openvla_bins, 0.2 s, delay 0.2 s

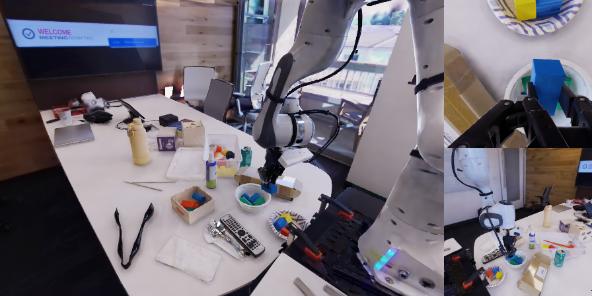R 189 143 852, -5 89 46, -83 22 -51, 30. Camera 657, 2 -89 -46

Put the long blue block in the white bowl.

123 131 136 135 125 130 0
